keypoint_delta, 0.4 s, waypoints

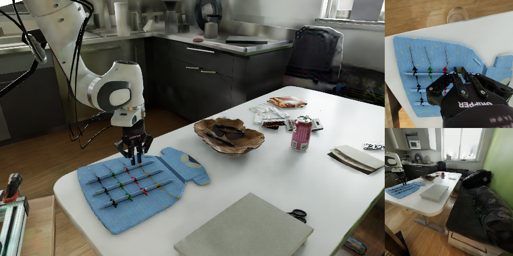R -194 550 868, 0 100 0, 83 0 55, 20. Camera 572, 0 44 90, 100 0 0

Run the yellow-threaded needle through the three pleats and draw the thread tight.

R501504502504499503497499498
